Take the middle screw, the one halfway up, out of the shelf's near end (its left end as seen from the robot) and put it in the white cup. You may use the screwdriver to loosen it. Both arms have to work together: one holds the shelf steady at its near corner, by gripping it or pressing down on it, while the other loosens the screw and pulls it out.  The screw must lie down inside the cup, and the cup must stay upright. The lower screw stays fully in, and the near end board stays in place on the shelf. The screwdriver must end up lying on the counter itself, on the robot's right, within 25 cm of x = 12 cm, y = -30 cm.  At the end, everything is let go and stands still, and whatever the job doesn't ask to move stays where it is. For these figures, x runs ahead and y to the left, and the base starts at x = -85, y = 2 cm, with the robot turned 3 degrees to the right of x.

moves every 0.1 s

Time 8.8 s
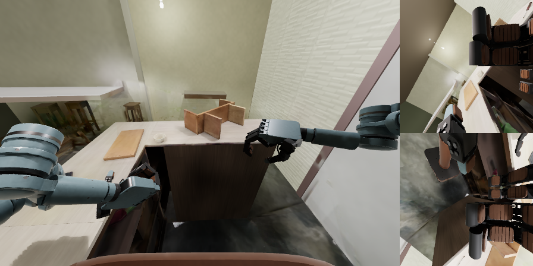C530 R551578341500600500562500421047e606503278 L436589328449481584566554552135e392581304 E500530

R486499504
R486500503
R486500503500499500492
R486499503500499500492
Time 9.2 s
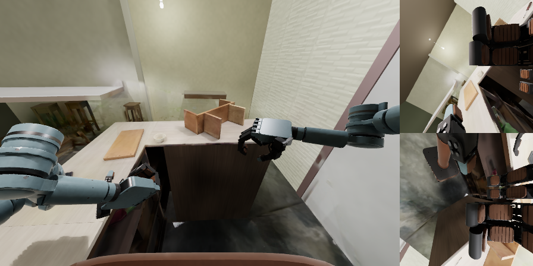C530 R546578343500600500562500421041e603503280 L436589328449481584566554552135e392581304 E500530

R486499503
R485500503
R485500504
R485499504
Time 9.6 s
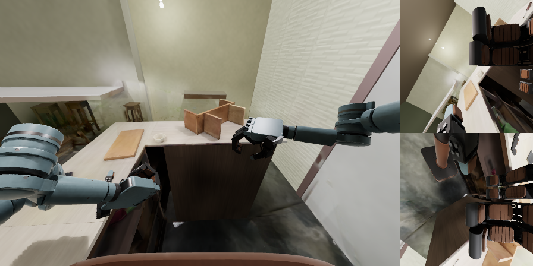C530 R540578346500600500562500421039e600504281 L436589328449481584566554552135e392581304 E500530

R485499503
R486500502
R487500503500500500492
R486499503500500500492
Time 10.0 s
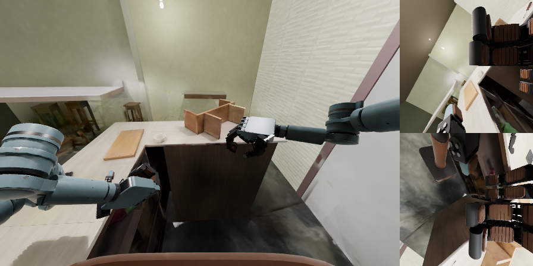C530 R535579348500600500561500421033e596505282 L436589328449481584566554552135e392581304 E500530

R485499503
R485500503
R485500503
R485499504
